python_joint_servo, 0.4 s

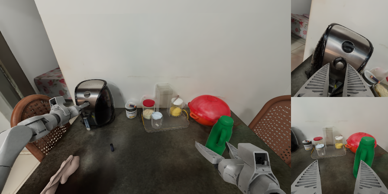R joints -144 5 9 -165 5 -24 8, 211 -255 235, 93 2 -38, 1 -100 -3, 119. L joints 75 31 -22 -106 -60 41 5, 528 431 227, 94 -6 -33, 8 -91 40, 47. Base. Camera -117 26 662, 87 0 -50, 0 -100 -1
right.servo_j([-2.506, 0.082, 0.150, -2.885, 0.096, -0.416, 0.134])
right.gripper.move(0.119)
left.servo_j([1.312, 0.548, -0.381, -1.853, -1.055, 0.720, 0.093])
left.gripper.move(0.047)
base.move(0.000, 0.000, 0.000)

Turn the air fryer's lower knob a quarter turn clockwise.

left.servo_j([1.310, 0.550, -0.380, -1.851, -1.049, 0.715, 0.088])
left.gripper.move(0.048)
